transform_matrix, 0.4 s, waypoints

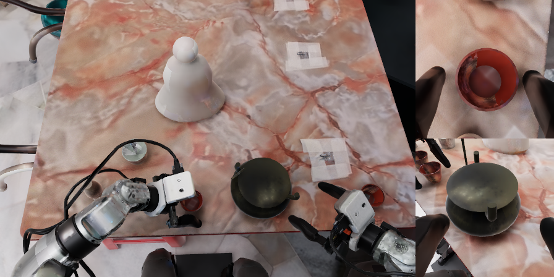R 213 -209 446, 65 62 -43, 69 -72 0, 75. L 242 17 360, 10 -63 -77, -98 -18 2, 73. Camera 76 -11 1059, 41 -1 -91, -3 -100 0
right matrix: 0.317 0.689 0.651 0.213 0.296 -0.725 0.622 -0.209 0.901 -0.004 -0.434 0.446; gripper: 0.075
left matrix: 0.156 -0.983 0.099 0.242 -0.752 -0.183 -0.633 0.017 0.640 0.024 -0.768 0.360; gripper: 0.073

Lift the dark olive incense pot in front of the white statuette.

right matrix: 0.318 0.689 0.652 0.213 0.297 -0.725 0.621 -0.209 0.900 -0.004 -0.435 0.446
left matrix: 0.140 -0.986 0.089 0.244 -0.747 -0.164 -0.644 0.032 0.650 0.023 -0.760 0.403; gripper: 0.076
